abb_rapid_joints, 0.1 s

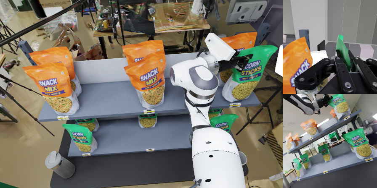R joints 60 -24 -67 -103 -112 115 -88, 577 -395 730, 36 -93 -1, -93 -36 0, 18. Camera -7 -1 1182, 64 6 -77, 4 -100 -5
MoveAbsJ [59.7,-23.9,-66.5,-102.6,-111.9,115.5,-88.3], vmax, fine, tool0;
g_MoveTo 17.7;

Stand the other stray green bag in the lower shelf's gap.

MoveAbsJ [59.0,-24.0,-65.7,-103.2,-112.1,114.7,-88.1], vmax, fine, tool0;
g_MoveTo 0.0;
